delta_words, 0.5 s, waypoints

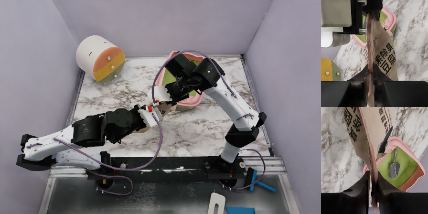R 39 619 391, -47 87 12, -43 -35 83, 11. L -57 598 318, 66 33 67, 48 50 -72, 7. Camera 951, -1 87 49, 100 2 0

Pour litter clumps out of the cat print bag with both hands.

R left 10 up 16 away 8 tipaway 3 cw 1 tipleft 4 close 11 L left 3 up 27 away 1 tipaway 5 cw 2 tipright 2 close 7
